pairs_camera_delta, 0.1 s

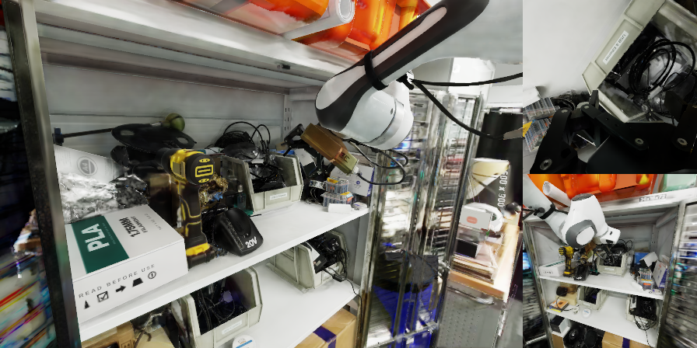R 100 -25 720, -46 53 71, -79 -61 -6, 88. Camera 286, 3 -98 -21

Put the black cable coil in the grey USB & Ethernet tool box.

position x=+11 y=-7 z=-17 rotation rx=+0.5 ry=+0.0 rz=+0.6
